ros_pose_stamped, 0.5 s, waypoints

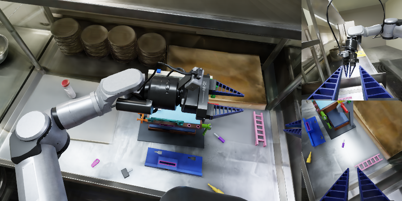R 446 -335 217, 26 56 -79, 91 -42 0, 20. L 397 -118 396, -3 -99 16, -99 1 -14, 39. Camera 95 54 851, 50 10 -86, 19 -98 0
right_pose: {position: {x: 0.4465, y: -0.3353, z: 0.2168}, orientation: {x: -0.797, y: -0.508, z: -0.274, w: 0.177}}
right_gripper: {position: 0.0201}
left_pose: {position: {x: 0.3975, y: -0.1175, z: 0.3959}, orientation: {x: 0.416, y: -0.499, z: 0.566, w: 0.507}}
left_gripper: {position: 0.0390}

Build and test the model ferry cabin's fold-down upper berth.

right_pose: {position: {x: 0.4465, y: -0.3352, z: 0.2168}, orientation: {x: -0.797, y: -0.509, z: -0.274, w: 0.177}}
right_gripper: {position: 0.0206}
left_pose: {position: {x: 0.3592, y: -0.0801, z: 0.3927}, orientation: {x: 0.354, y: -0.553, z: 0.551, w: 0.515}}
left_gripper: {position: 0.0402}
